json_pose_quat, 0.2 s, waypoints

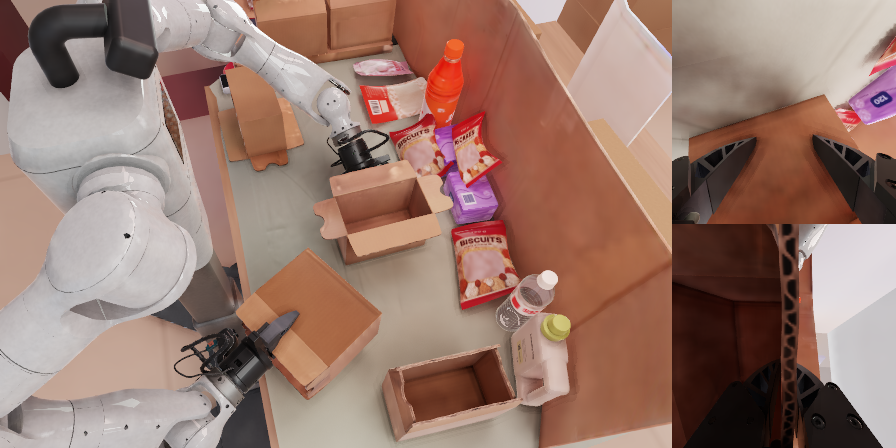R 170 -205 173, 85 53 -1, -1 4 100, 5. L 434 75 53, 19 -82 -55, 94 0 33, 83. Camera 159 -496 993, 15 49 -86, 96 -28 0
{"right": {"position": [0.170, -0.205, 0.173], "rotation": [0.351, 0.332, 0.630, 0.608], "gripper": 0.005}, "left": {"position": [0.434, 0.075, 0.053], "rotation": [0.426, 0.673, 0.565, -0.214], "gripper": 0.083}}

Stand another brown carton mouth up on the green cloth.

{"right": {"gripper": 0.000}, "left": {"position": [0.433, 0.074, 0.053], "rotation": [0.425, 0.673, 0.566, -0.214], "gripper": 0.082}}
